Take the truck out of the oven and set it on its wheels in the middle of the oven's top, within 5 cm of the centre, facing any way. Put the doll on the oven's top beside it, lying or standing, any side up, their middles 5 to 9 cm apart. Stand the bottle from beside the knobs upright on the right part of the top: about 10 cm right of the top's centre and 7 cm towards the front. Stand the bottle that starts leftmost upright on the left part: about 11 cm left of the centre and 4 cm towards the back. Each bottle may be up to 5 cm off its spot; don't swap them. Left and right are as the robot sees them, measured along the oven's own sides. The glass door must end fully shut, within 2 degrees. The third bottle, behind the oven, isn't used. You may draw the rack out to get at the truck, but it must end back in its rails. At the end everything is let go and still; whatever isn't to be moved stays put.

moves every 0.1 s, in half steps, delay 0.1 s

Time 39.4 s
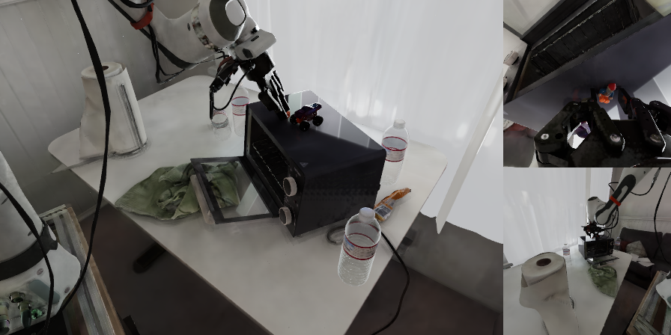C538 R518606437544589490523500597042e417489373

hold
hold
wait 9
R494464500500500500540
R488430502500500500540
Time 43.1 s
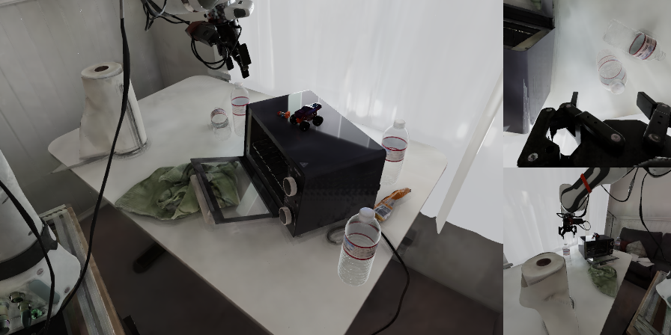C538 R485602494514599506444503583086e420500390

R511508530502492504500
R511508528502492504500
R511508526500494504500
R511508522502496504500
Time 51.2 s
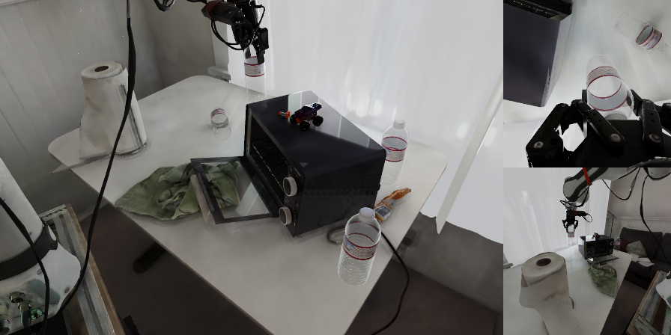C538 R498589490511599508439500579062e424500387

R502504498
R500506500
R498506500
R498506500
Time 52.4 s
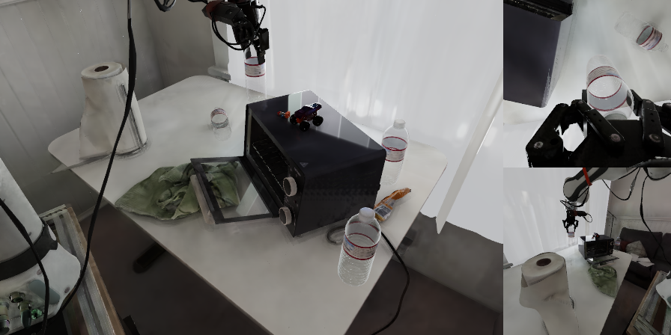C538 R499589490511599508439500580062e425500386

R562392450
R572368438
R568388430
R562416426
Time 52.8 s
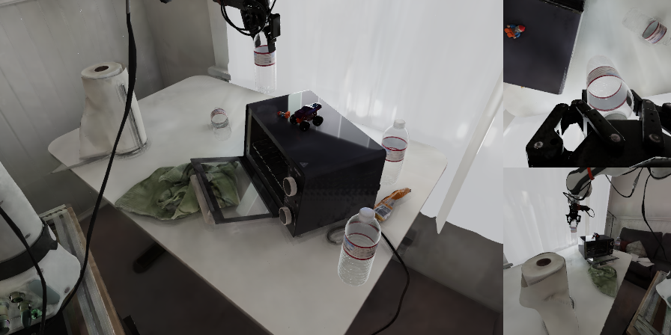C538 R508577483511599508440500580062e426499384

R556448426
R554472424
R554484422
R554490420
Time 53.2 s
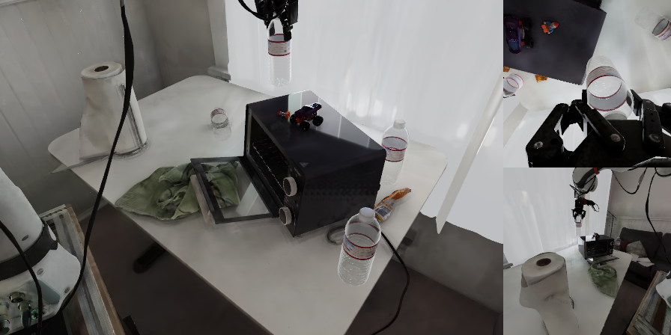C538 R519569471511599508440500580062e427497379

R536490441
R530498443
R522502447
R520506449
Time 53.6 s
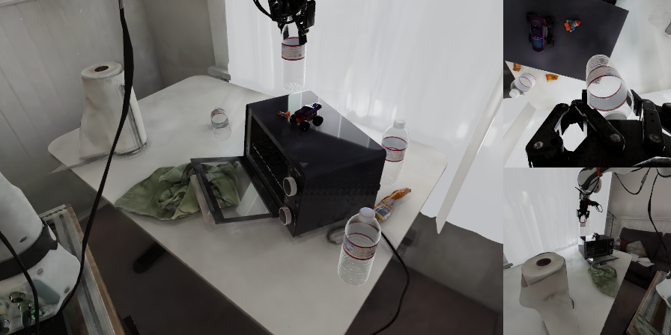C538 R526569463511599508440500580062e429497376

R519506453
R511512464
R505516476
R502520486
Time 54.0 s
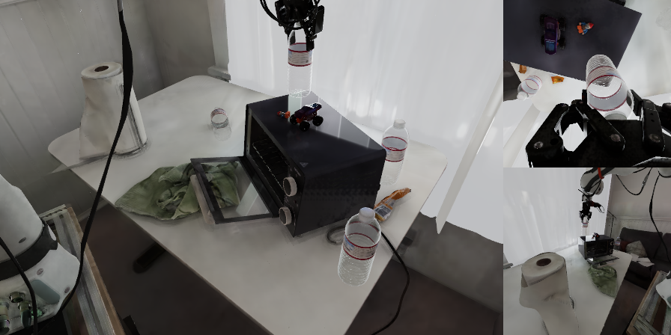C538 R529571458510599507440500580062e430497375

R500518492
R502518494
R504516492
R506516492
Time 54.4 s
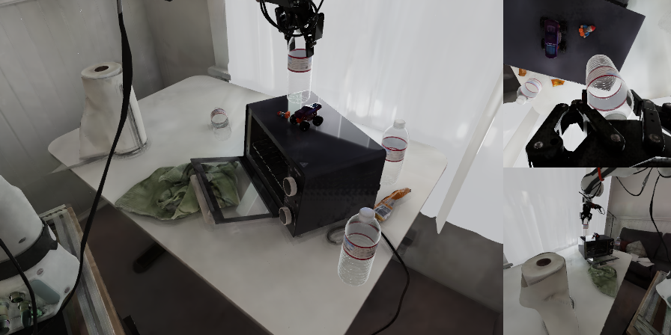C538 R528575457509599507440500580062e430497375

R508514492
R506508494
R506502496
R506502496
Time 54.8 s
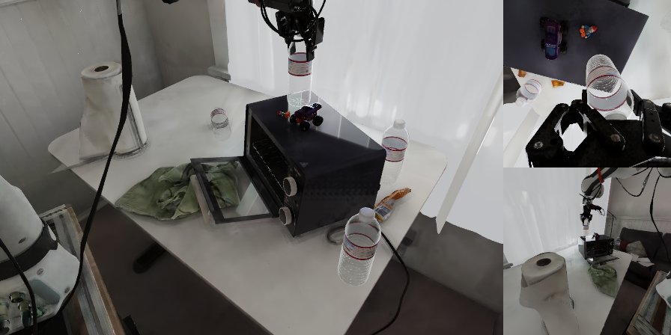C538 R529576456509599507440500580062e430497375

R504500496
R504500496
R504500496
R502500496
R500500494
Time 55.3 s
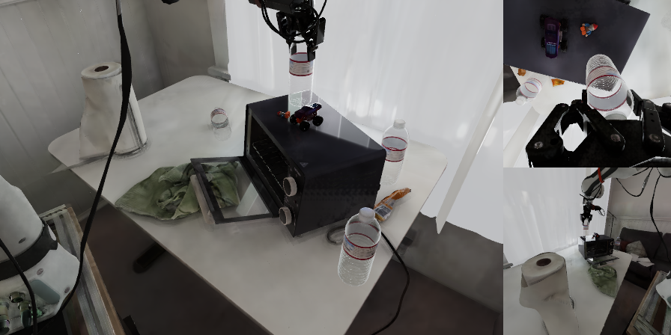C538 R530576456510599508439500580062e430497374

R498500496
R496500498
hold
hold
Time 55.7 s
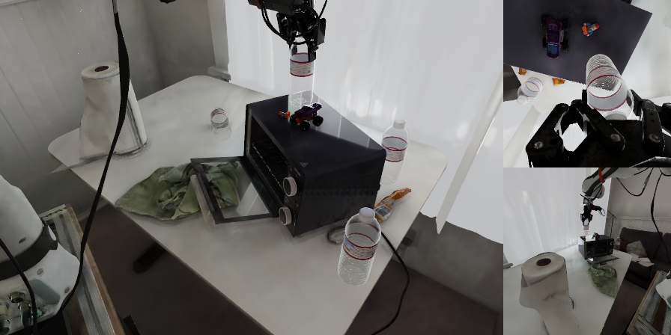C538 R530576455511599508439500580062e430496374

hold
hold
R500500502500500500525
R500500502500500500525
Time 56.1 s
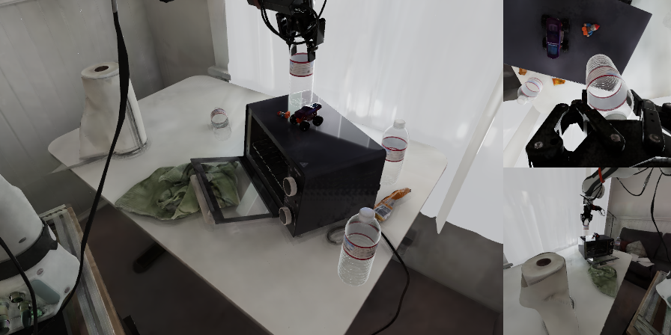C538 R529576455511599508439500579062e429496374

R500500502500500500525
R500502500500500500518
R500508498498500502509
R500512498
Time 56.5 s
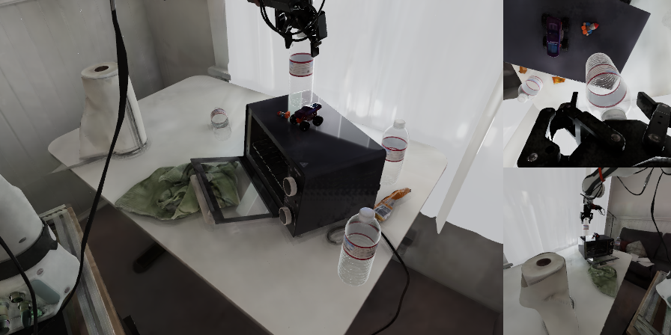C538 R529575456512599509439500579086e429495374

R500514498
R500512498
R502510500
R502506500
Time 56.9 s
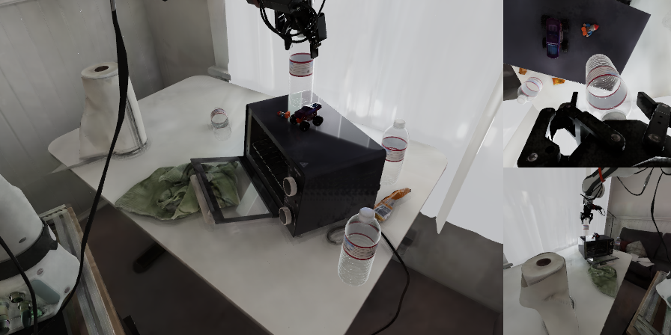C538 R529576456511599508439500579086e429496374

hold
hold
hold
hold
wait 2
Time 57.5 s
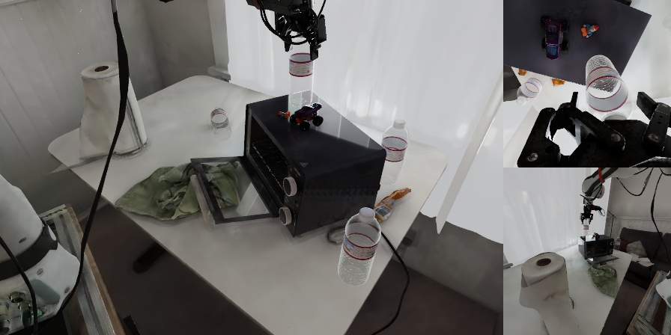C538 R529577455511599508439500579086e429496374

R504498502
R504498502
hold
hold
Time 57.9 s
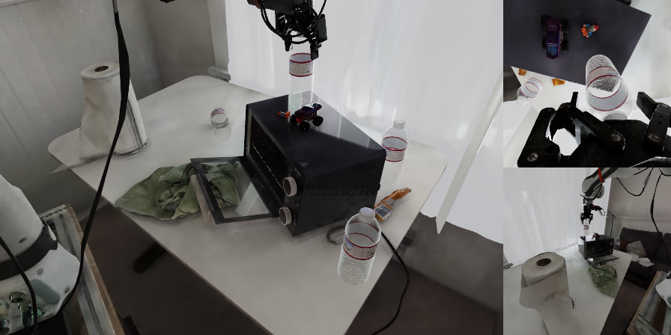C538 R529576456510599508439500579086e430496374

hold
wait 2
R477478483
R457456467
R446444442
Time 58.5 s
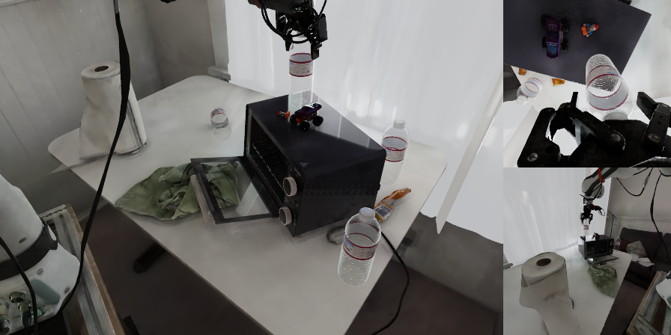C538 R529575455510599508439500579086e428495373

R435438420
R433446408500502500500
R451476398502504500500
R467506395502506502500
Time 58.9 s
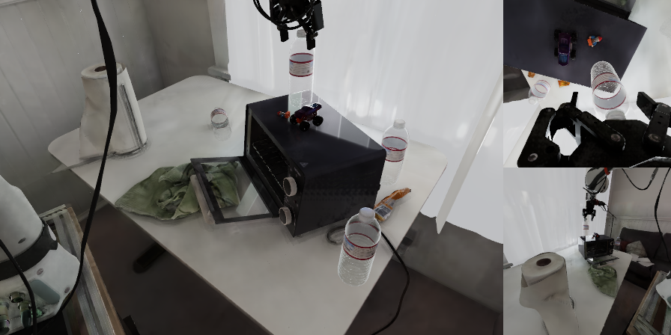C538 R525566446512599506440502580086e423490368

R485528392504506502500
R499542398504506500500
R507546404506506498500
R509544410506506496500
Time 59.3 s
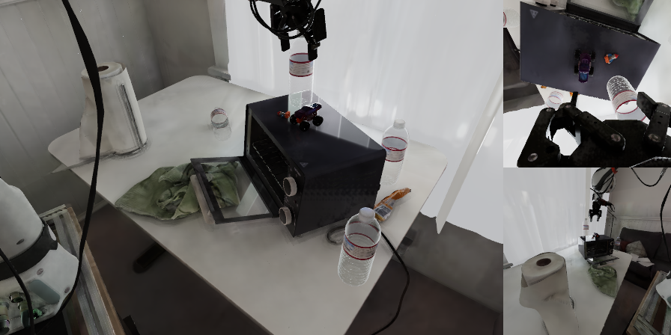C538 R526571431510599504443502582086e419486363

R500530438508504496500
R500526438508504496500
R500524434508504496500
R506528422508506496500
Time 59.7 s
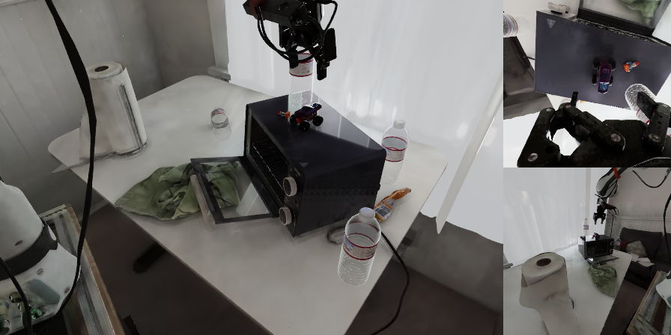C538 R529576420510599504445502584086e419486361

R502522438508504496500
R502524436508504496500
R504526434506506496500
R506530424506506496500
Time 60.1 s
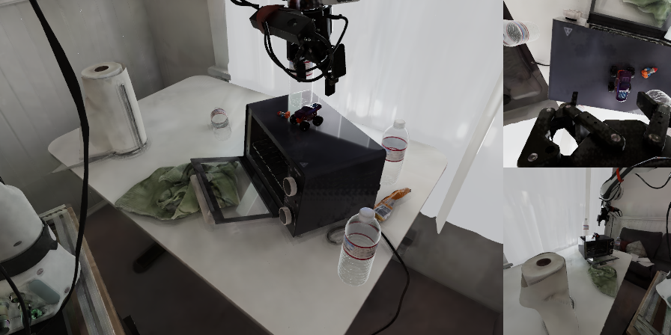C538 R532580410509599504448502585086e419485359

R502522442506504494500
R504524438508504494500
R504524434508506494500
R508528424508506496500
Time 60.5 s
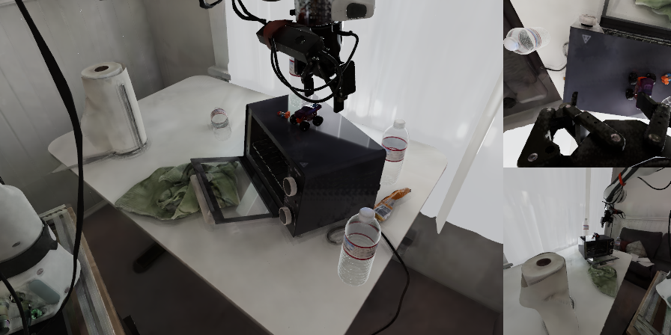C538 R534583401510599503450502586086e420485357

R502522440506504496500
R506524438506504494500
R508528438506506494500
R512534428506506494500
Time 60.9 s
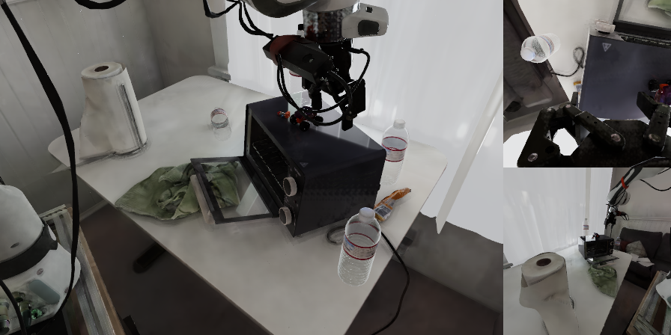C538 R537587389510599503452502588086e421485355

R508528444506504494500
R512530440506504494500
R516532437506506494500
R520536427506506494500
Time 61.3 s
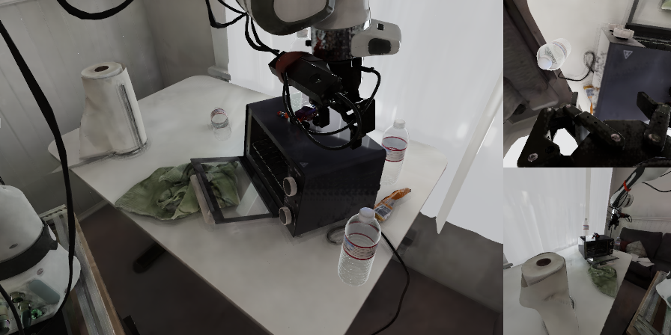C538 R539591379510599503455502589086e422486353

R514530444506506494500
R516532439506506494500
R516534437506506494500
R518536433506506494500
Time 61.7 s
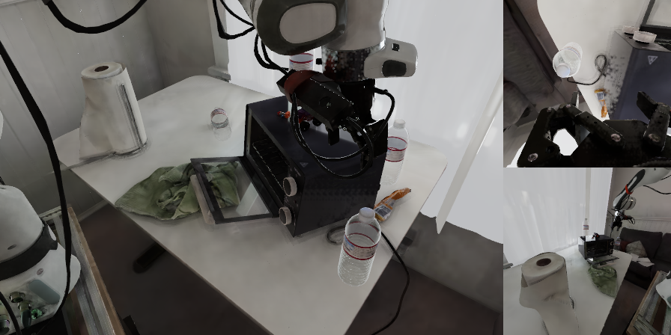C538 R542595369510599503457501590086e425487352

R516530443504504494500
R514528450504504494500
R515522460504504494500
R515520466506504494500
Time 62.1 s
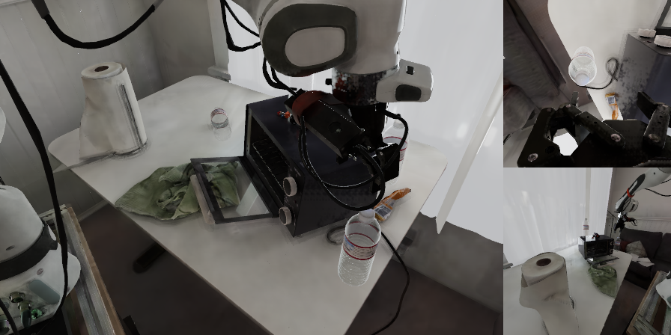C538 R544599360510599503459501591086e427488350

R515516470504504494500
R515514474504502494500
R515512478504502494500
R515510482504502494500
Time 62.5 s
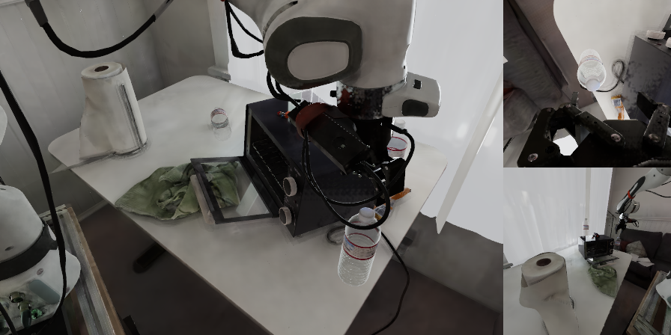C538 R544601356510599503460501592086e428489350

R515510484504502494500
R517508483504502492500
R517508483504502492500
R516506488504502492500
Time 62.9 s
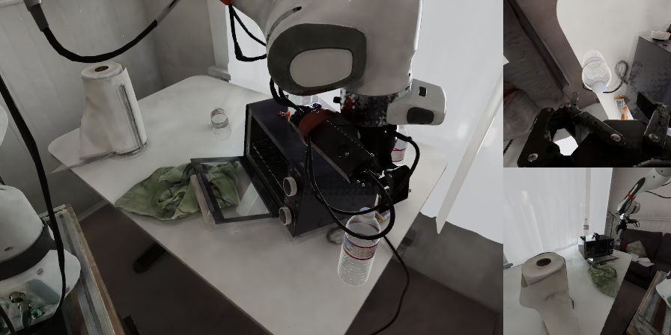C538 R545602353510599503461501592086e429489349

R512504492504502494500
R510504498504502494500
R510502500504502494500
R510502500504502494500
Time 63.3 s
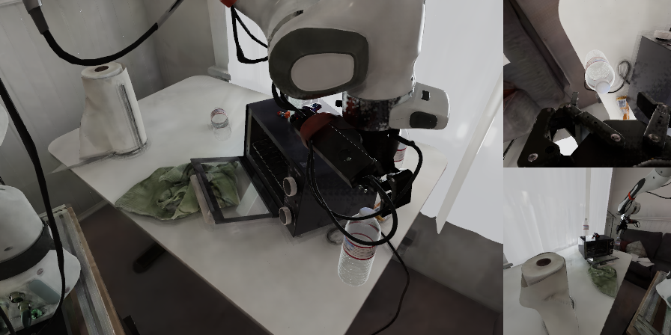C538 R546602352510599504461501592086e430490349

R510502500504502494500
R508502500
R502502498
hold
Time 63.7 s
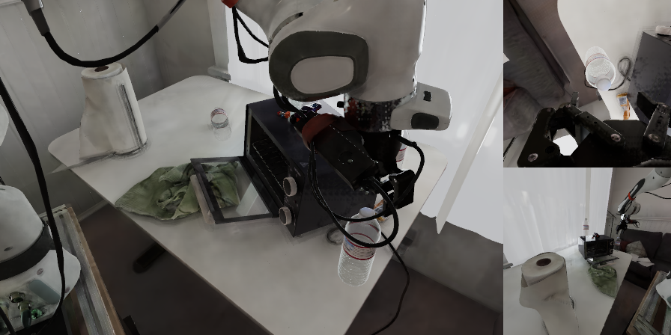C538 R547602352512599505462500593086e430490349

R496502500
R494502500
R494502500
R494500500
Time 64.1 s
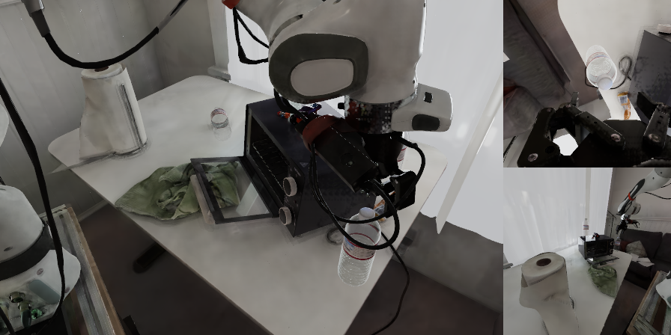C538 R548603352513599505462500593086e430490349

R494500500
R496498502
R496496502
R498496502
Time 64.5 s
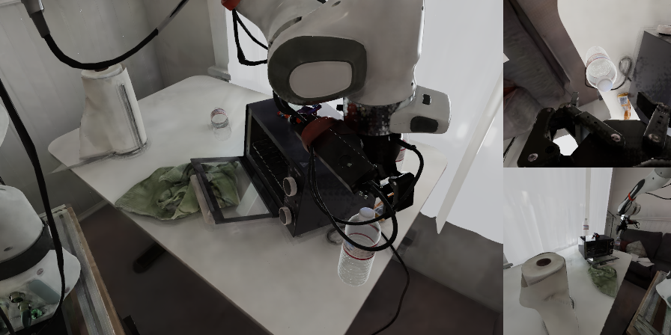C538 R547603351512599505462500593086e430490349

R498496502
R498524500
R498554500
R498578500
R502590500
R506588502
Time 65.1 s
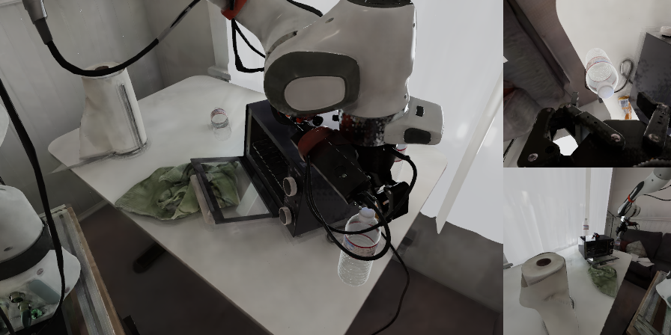C538 R546610351513599505462500593086e432491349

R510566504
R510554504
R512544504
R510538502
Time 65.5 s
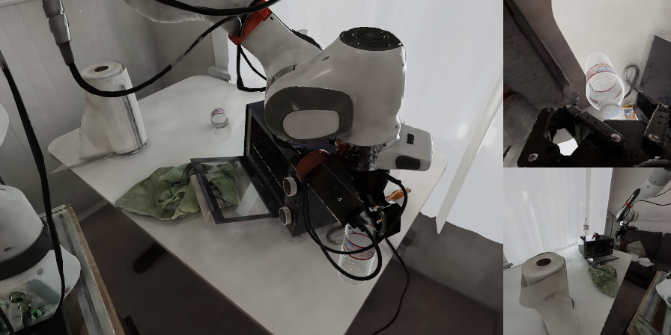C538 R546618351513599505462500593086e436494350

R510536502
R510534502
R508532502
R508530502
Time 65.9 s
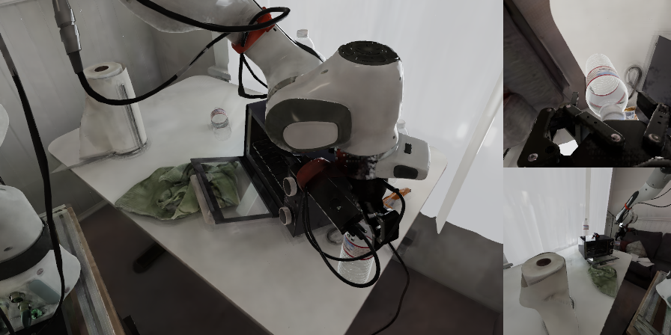C538 R546623351513599505462500593086e438495350

R508530502
R508526502
R508522502
R508516504
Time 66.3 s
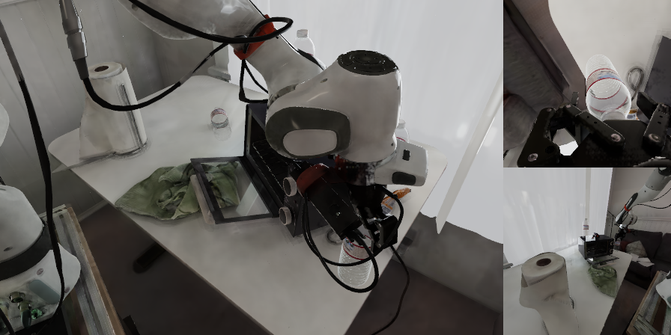C538 R546625351513599505462501593086e439496350

R508512504
R508510504
R508510504
R508510502
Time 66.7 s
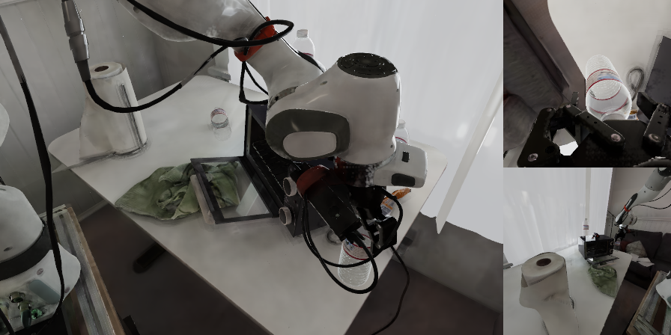C538 R546626351513599505462500593086e440497350

R508508500
R508504500
R508500500
R508498502
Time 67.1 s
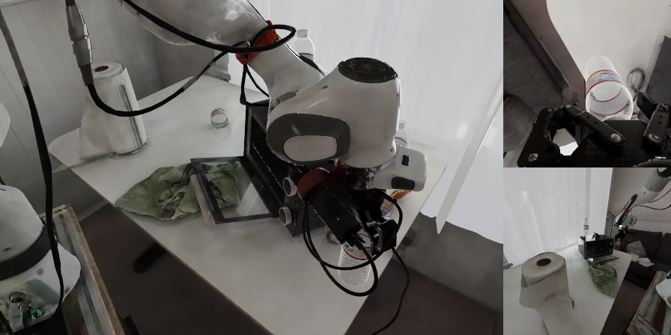C538 R546627351513599505462500593086e440497350

R504498502
hold
hold
hold
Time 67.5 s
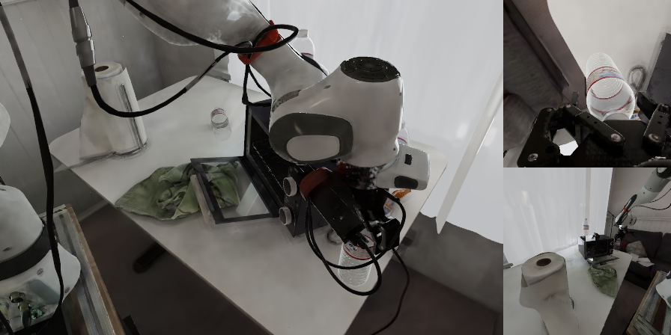C538 R547627351513599505462500593086e441498350

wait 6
R496500500500500500460
R496500500500500500460
R496500500500500500460
R496500500500500500460
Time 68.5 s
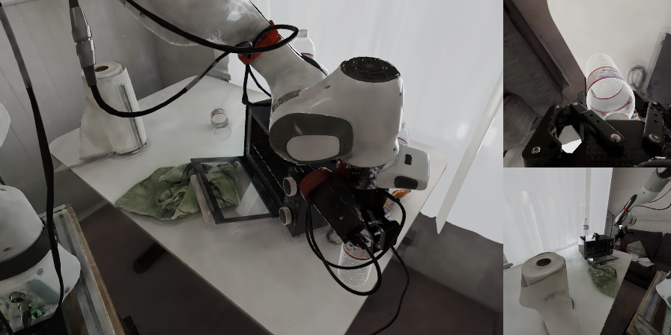C538 R547627352513599505462500593064e441498350

R496500500500500500460
R496500500500500502460
R496500500500500502460
R496500500500500502460
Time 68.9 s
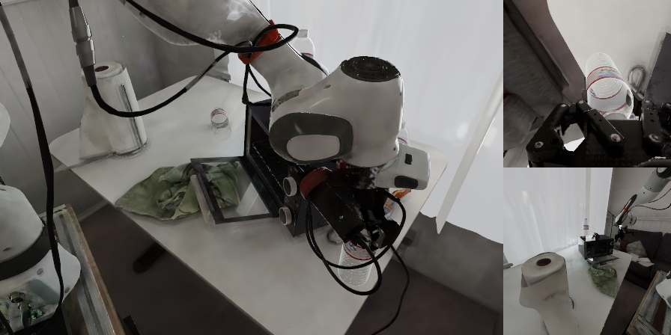C538 R548627352513599505462500593061e441498350

R496502500
R496502500
R496502500
R496500500
R496462500
R496424502
R494378510
R501332518
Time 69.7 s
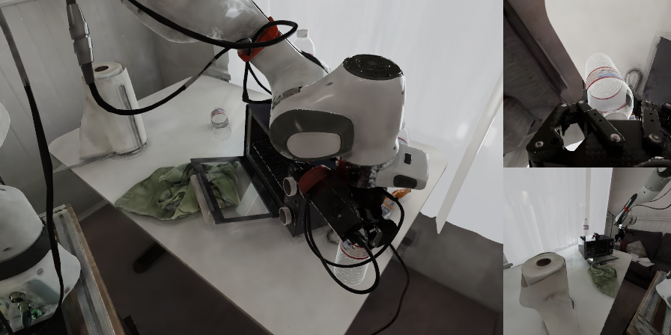C538 R545624352509599506462498592061e438496350

R506350514496500492490
R503340522496502492490
R497340526494502492490
R499376518494504494490
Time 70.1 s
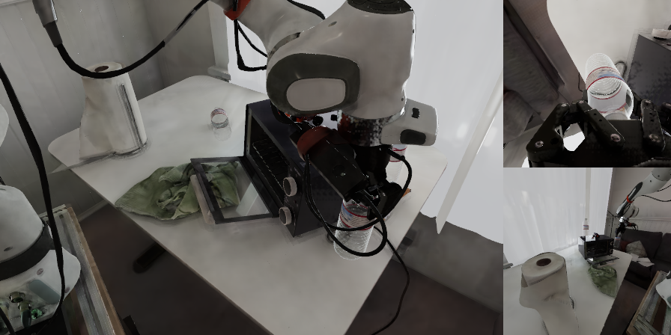C538 R544605356510599507460497592060e430490349

R504410508494504494490
R510444498494504492490
R514466490494504494490
R516474488494504494490
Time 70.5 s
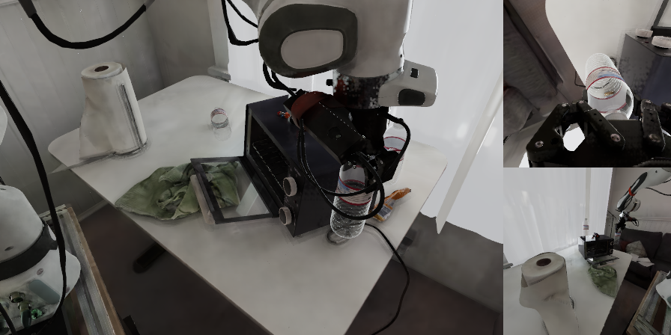C538 R543597359510599508460497592060e426487349

R516476489494504494490
R516476493496504494490
R514476498498502494490
R510482502
